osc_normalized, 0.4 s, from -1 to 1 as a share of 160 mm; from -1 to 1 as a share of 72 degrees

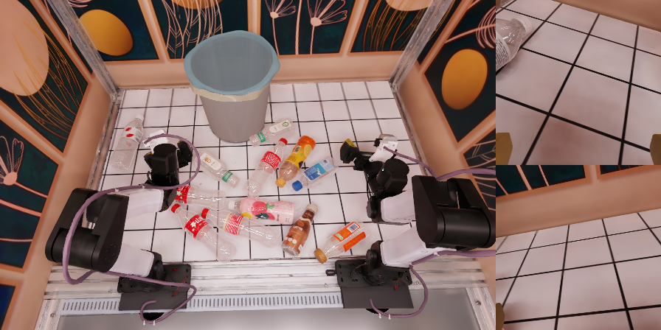R 362 -325 126, 99 3 -15, 0 -98 -18, 97. L 382 288 104, 88 22 -42, 30 -94 14, 81. Camera -107 26 855, 49 1 -87, -2 -100 -2

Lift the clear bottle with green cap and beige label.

[0.000, 0.000, 0.000, 0.000, 0.000, 0.000, -0.99, -0.056, -0.342, 0.000, -0.104, 0.204, 0.069, -0.59]
